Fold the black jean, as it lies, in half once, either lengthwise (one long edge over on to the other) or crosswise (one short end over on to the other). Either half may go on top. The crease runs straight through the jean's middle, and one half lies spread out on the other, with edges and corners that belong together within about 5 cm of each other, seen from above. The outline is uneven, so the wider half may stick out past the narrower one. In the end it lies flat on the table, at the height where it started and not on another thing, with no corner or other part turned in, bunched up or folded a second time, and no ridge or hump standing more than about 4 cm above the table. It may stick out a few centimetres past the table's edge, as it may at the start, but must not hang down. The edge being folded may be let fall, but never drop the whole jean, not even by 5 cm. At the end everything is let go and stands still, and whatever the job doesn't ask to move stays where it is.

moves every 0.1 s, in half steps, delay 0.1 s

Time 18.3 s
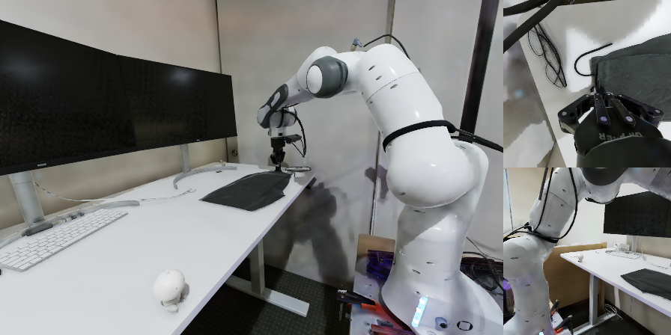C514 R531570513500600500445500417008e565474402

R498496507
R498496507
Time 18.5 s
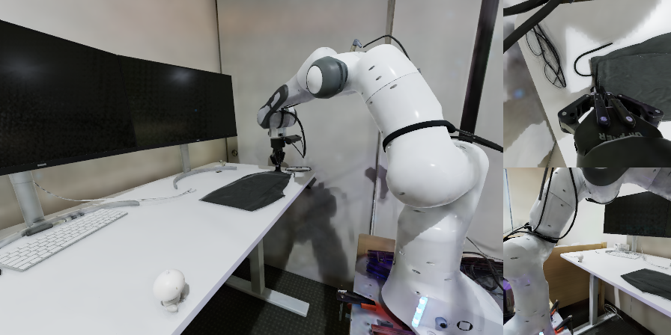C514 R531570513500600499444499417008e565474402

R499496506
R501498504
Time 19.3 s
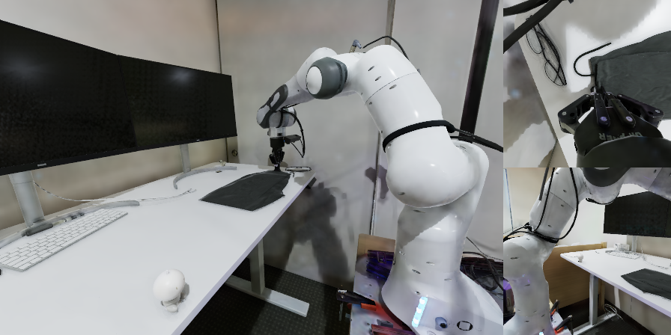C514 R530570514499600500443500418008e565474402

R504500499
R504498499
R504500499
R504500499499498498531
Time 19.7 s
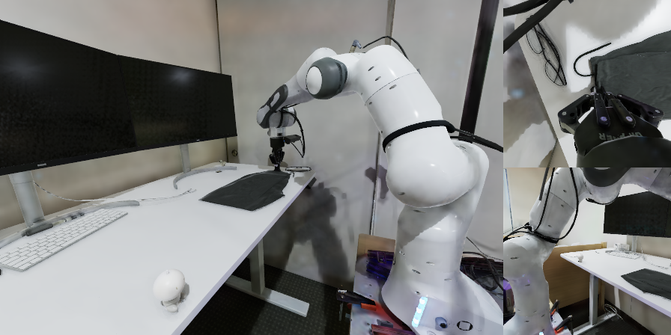C514 R530570514499600500443500418008e565474402

R504500499499498498531
R504500499499498498529
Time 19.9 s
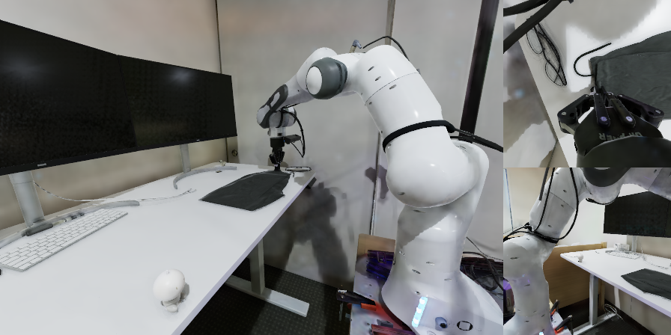C514 R531569514499600500443500418015e565474402

R502500496499498498519
R499502496499498498510
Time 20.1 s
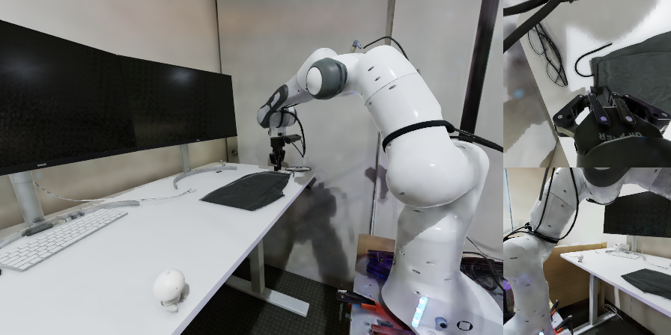C514 R531569514499600500443500418030e565474402

R499500496
hold
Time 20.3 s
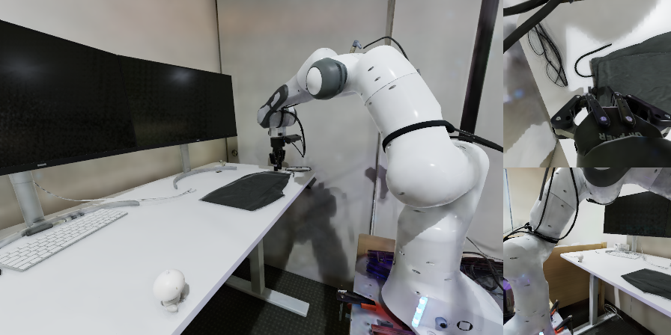C514 R531569514500600500443499418039e565474402

hold
hold
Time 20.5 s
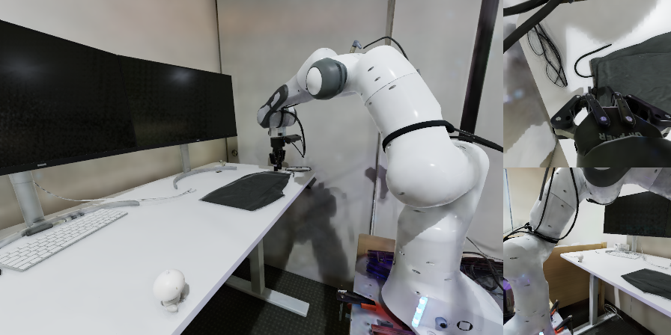C514 R531569514500600499443499418040e565475402

hold
hold
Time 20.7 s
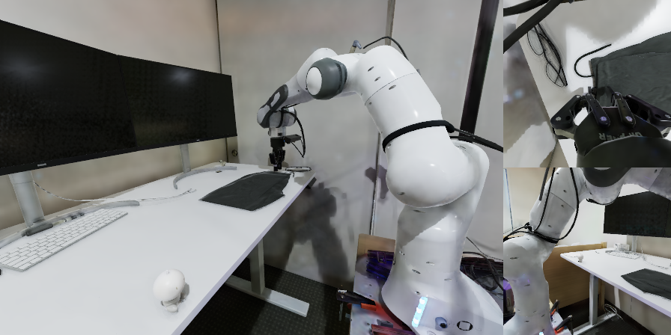C514 R531569514500600499443499418040e565475402

hold
R506480498500500500507
R509458495500500500507
R518418490500500500521
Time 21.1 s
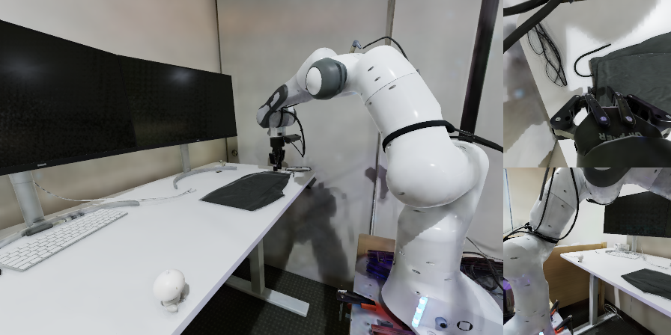C514 R531569514500600499444500417044e565474402

R526384484500500500516
R531358477501500502529
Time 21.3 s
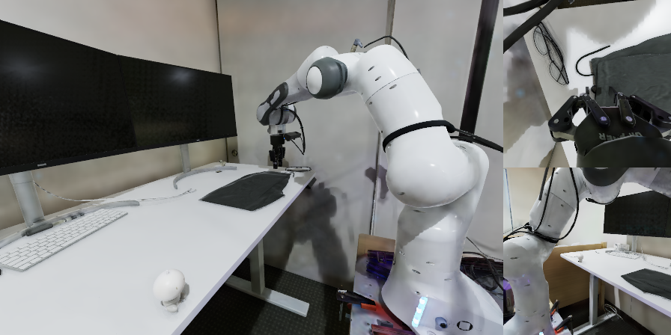C514 R531566514501600499444500417050e565474402

R534348475501500502519
R531366475500500503526
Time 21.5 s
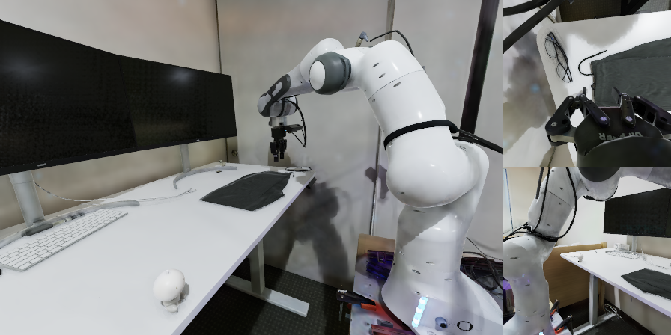C514 R533557514501600499444500417063e566472400

R526388478500500503518
R520434486500500503508
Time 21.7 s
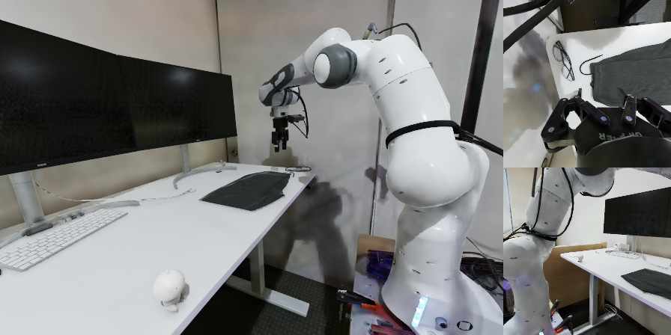C514 R535543512501600500444500417084e569468397

R512470493
R509494495
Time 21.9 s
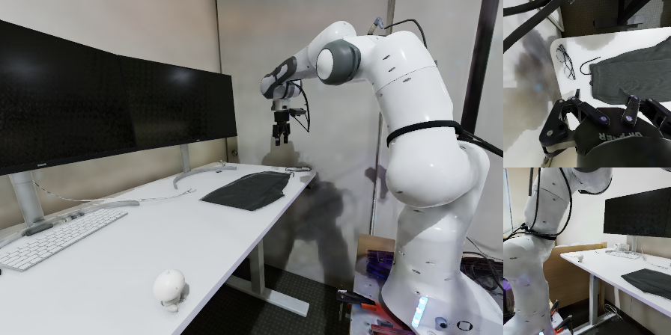C514 R537537511500600500444500417089e570466395

R505502496
R506502498
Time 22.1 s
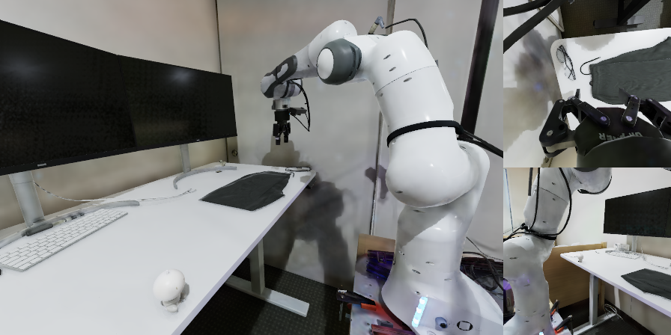C514 R537537511500600500444500417089e570466395

R506502498
R505502496
R502502496
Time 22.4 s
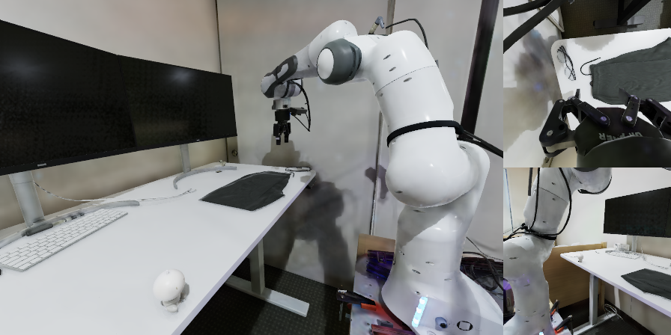C514 R537537511500600500444500417089e570466395

R499502496
R496502495
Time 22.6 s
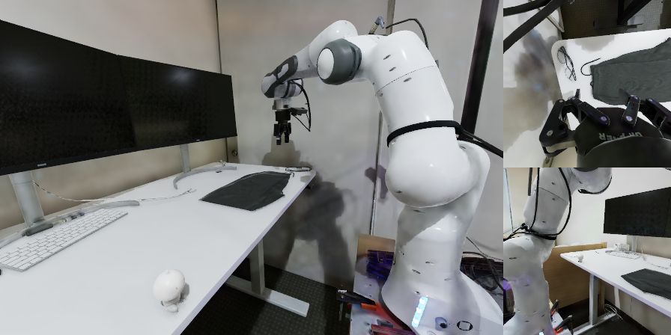C514 R538537511500600500444500417089e571466395

R497500497
R497498497
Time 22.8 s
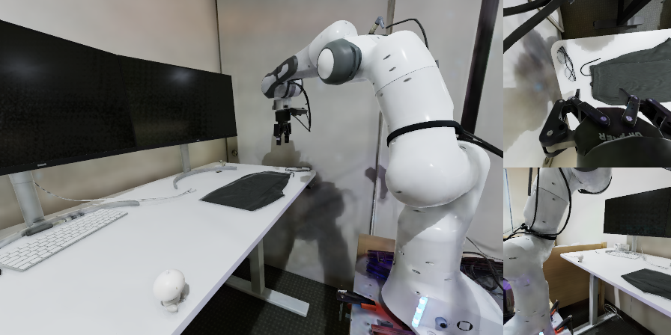C514 R538537511500600499444500417089e571466395

hold
hold
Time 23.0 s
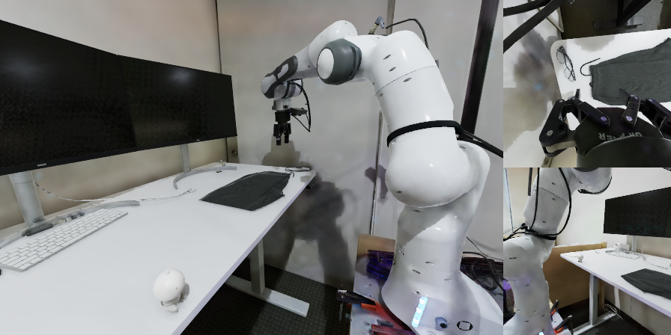C514 R538537510500600499444500417089e571466395

hold
hold
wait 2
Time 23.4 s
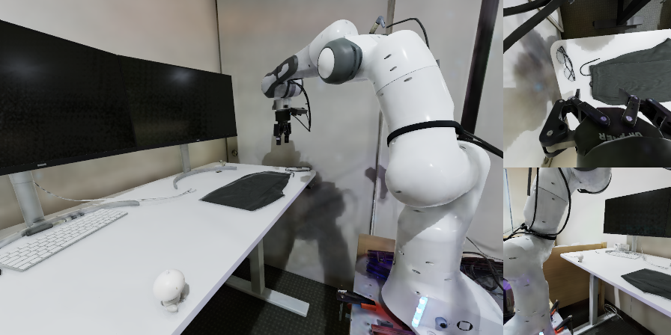C514 R538537510500600499444499417089e571466395

hold
hold
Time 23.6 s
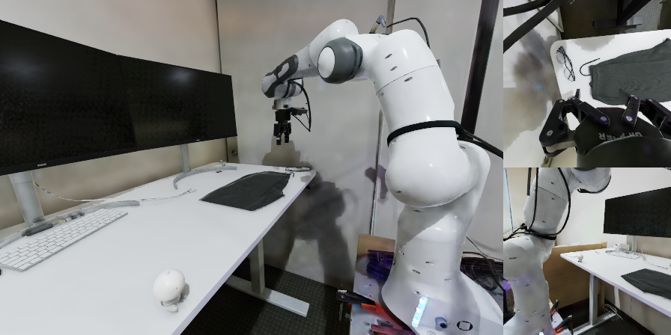C514 R538537510500600499444499417089e571466395

hold
hold
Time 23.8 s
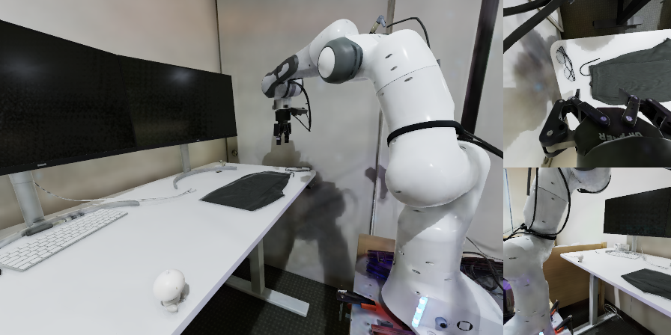C514 R538537510500600499444499417089e571466395

hold
hold
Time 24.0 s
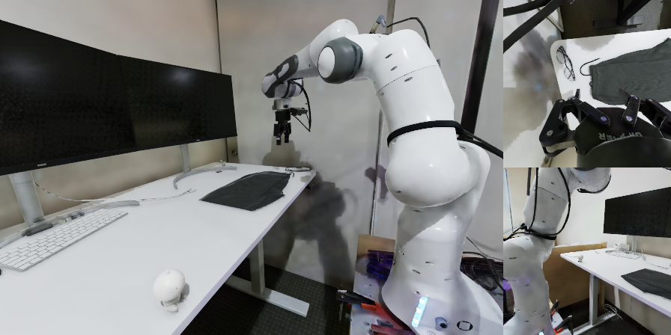C514 R538537510500600500444500417089e571466395

hold
hold
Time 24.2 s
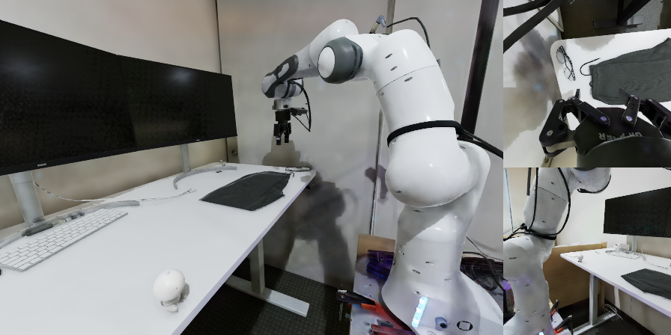C514 R538537510500600500444500417089e571466395

hold
hold
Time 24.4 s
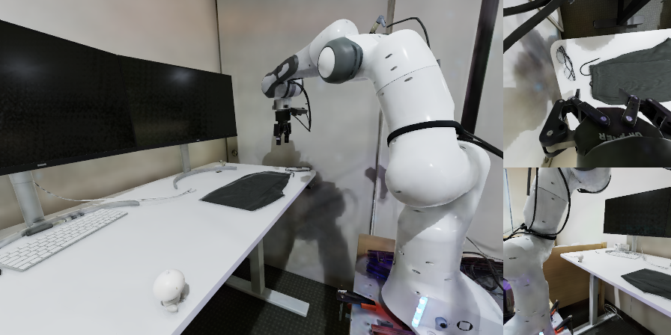C514 R538537510500600500444500417089e571466395

hold
hold
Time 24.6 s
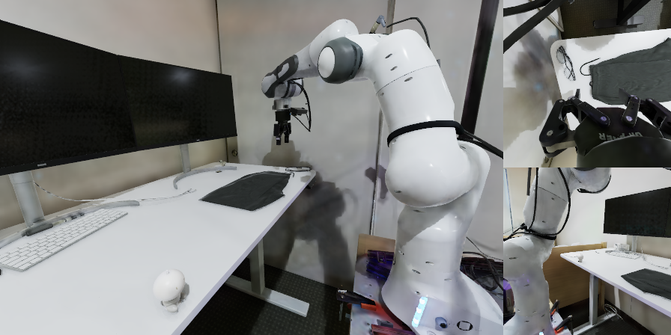C514 R538537510500600500444500417089e571466395

hold
hold
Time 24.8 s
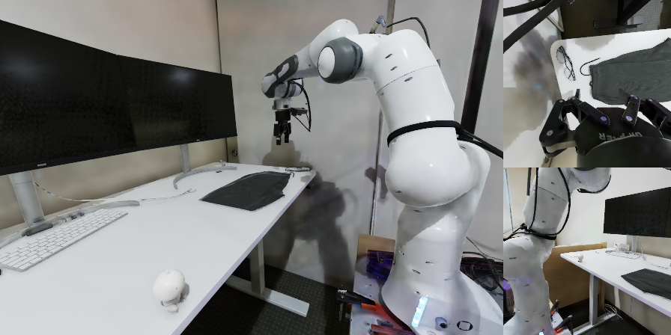C514 R538537510500600500444500417089e571466395

done
